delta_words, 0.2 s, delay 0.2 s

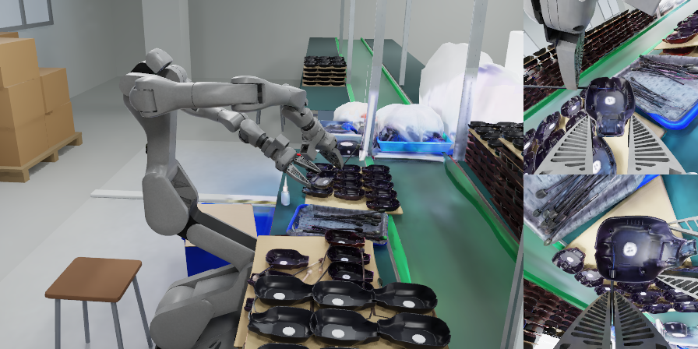R 300 665 1928, 56 75 35, -68 17 71, 3. L 202 722 1937, 78 45 -44, -62 41 -66, 63. Camera 829, 0 34 94, 100 0 0

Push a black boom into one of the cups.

R left 7 down 6 near 7 tipaway 0 close 3 L right 1 away 2 tipaway 0 close 40
